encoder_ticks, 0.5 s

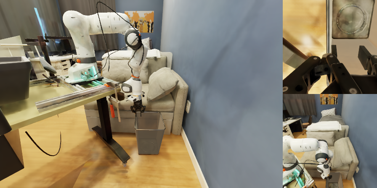R joints -43 87 11 -113 29 205 68, 290 -210 395, 2 -4 -100, 68 -73 4, 41. Camera -335 -829 991, 67 63 -40, 68 -73 0
1554,3041,2178,765,2376,4383,2826,41

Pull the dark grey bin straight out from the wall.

1709,2768,2100,663,2502,4168,2840,40
